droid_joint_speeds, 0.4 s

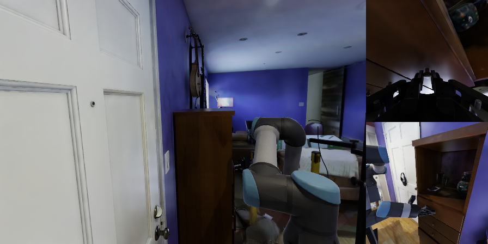R joints -271 -20 81 -190 -28 -109, 746 345 -53, 31 88 -36, 55 14 82, 15. Camera -618 133 478, 90 43 -12, 43 -90 -3

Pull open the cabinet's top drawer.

[-0.16, -0.05, 0.03, 0.28, 0.09, -0.30, 0.82]
